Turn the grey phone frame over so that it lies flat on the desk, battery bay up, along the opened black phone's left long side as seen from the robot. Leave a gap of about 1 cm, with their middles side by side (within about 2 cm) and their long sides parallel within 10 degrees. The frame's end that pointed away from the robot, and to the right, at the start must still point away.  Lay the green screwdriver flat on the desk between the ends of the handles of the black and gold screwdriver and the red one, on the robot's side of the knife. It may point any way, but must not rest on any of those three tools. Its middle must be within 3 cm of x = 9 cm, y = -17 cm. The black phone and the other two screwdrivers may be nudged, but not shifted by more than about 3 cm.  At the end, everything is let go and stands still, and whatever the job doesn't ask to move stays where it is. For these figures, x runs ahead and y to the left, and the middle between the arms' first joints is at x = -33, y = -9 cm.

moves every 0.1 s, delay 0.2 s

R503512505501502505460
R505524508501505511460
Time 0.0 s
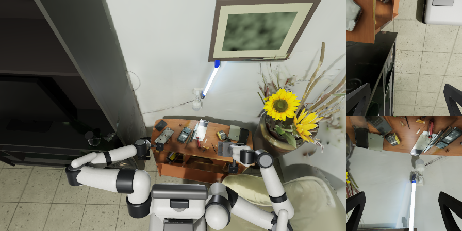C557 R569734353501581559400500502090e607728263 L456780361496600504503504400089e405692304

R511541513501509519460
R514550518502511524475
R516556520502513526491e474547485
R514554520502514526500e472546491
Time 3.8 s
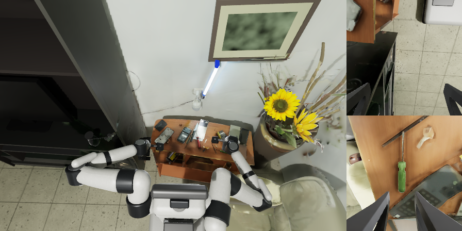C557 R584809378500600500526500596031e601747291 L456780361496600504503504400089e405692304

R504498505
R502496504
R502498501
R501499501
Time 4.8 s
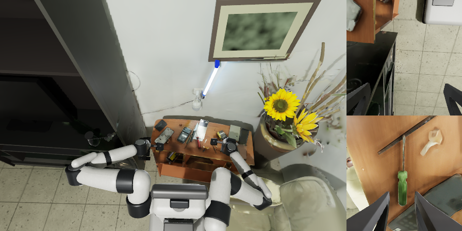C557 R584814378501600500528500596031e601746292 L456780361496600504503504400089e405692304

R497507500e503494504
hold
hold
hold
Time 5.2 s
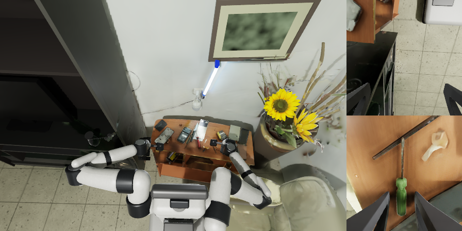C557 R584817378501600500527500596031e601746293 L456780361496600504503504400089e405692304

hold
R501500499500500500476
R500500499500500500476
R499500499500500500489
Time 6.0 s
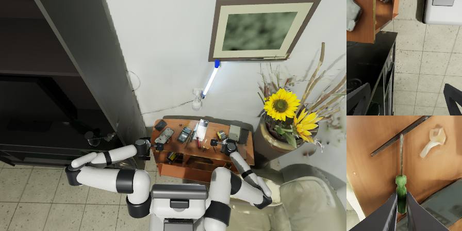C557 R584817379501600500527500596011e601745293 L456780361496600504503504400089e405692304

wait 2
R500488500
R500476500
R489466503500497500500
R479462505500495500500
R457474509501489500500e501482523
R447488513501486499500e493489530
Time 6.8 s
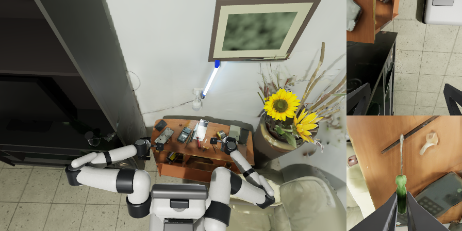C557 R581808378500600499525501597011e603742294 L456780361496600504503504400089e405692304

R441495514501485500500
R442492520503487500500
R437493518502486501500
R436495516501485501500e474500536
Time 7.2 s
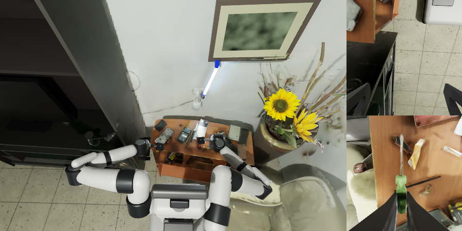C557 R560805381501600499507501600011e600739304 L456780361496600504503504400089e405692304

R442497515502486501500e475495534
R450497517503488500500
R469510514502493500500
R483524507501496500500
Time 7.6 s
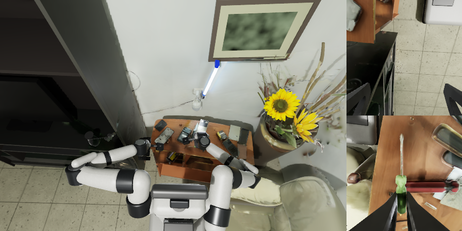C557 R537806385501600499489501599011e590741315 L456780361496600504503504400089e405692304

R495527503e492503504
R498526498e495501503
R497516498
R497505506
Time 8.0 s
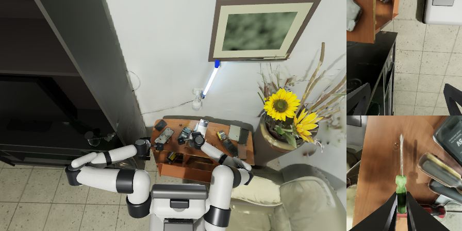C557 R532814387502600500484501599011e585743319 L456780361496600504503504400089e405692304

R497502505
R498501503
R499499503
R498499503
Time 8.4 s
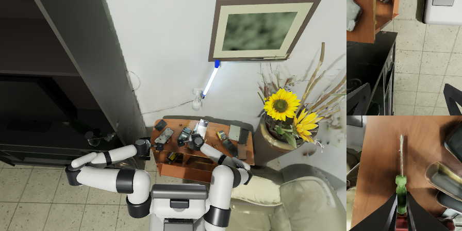C557 R531817387502600500484501599011e584744319 L456780361496600504503504400089e405692304

R498499503
R498499503
R499500503
hold
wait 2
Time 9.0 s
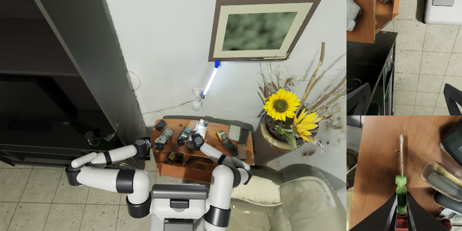C557 R531817388501600500483500599011e583744319 L456780361496600504503504400089e405692304

hold
R500500500500500500540
R500500500500500500540
R500500500500500500540
R500500500500500500540
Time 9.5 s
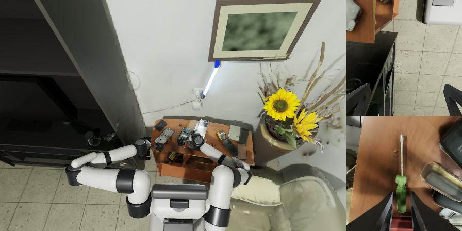C557 R531817388501600500483500599031e583744319 L456780361496600504503504400089e405692304

R500500500500500500532
R500500500500500500517
hold
hold
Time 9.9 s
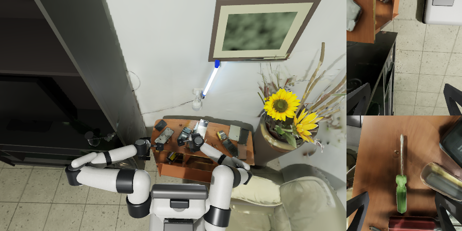C557 R531817388501600500483500599082e583744319 L456780361496600504503504400089e405692304

hold
hold
R500488500
R500476500
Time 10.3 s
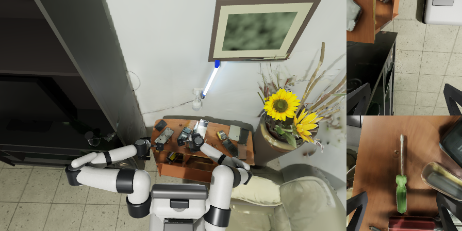C557 R531817388501600500483500599084e584744319 L456780361496600504503504400089e405692304

R502460500502496501500 L502503505500496499500
R507451502504492501500 L504507510500493498500
R512463502507485502500e528468494 L507513517501488498500e507515521
R514478505510479503500e528472488 L513518519500485497500e510523526
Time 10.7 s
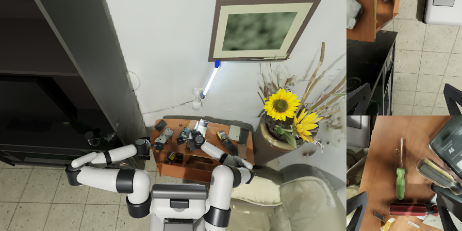C557 R529807388499600503479497598084e587740319 L455780362496600504507505400089e405693306

R516487504511478503500 L515519525501482496500
R516488503511478503500 L517519530502481495500
R513489500510477504500 L516526523500480495500
R513490499509478504500 L518527522499480494500
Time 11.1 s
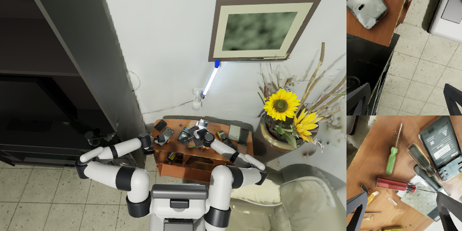C557 R533795391491598517452481586084e597729316 L458785373498600507530507405089e409703314

R513489501510478504500 L519525523500480494500
R512489501510478504500 L518526523500480494500e525547515
R514489502510478503500 L519526521499481494500e528544513
R516489503511478503500e508494492 L517523523499481495500
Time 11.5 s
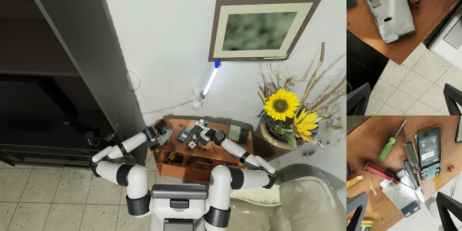C557 R535790392477594527428465560084e603722311 L463794384503600509556506418089e416723321

R515489504511479503500e505498494 L517521523500483496500
R513492503509481503500 L516522518500485496500
R510498498507483502500 L511524510500491497500
R509495502507486502500 L507525503499495498500
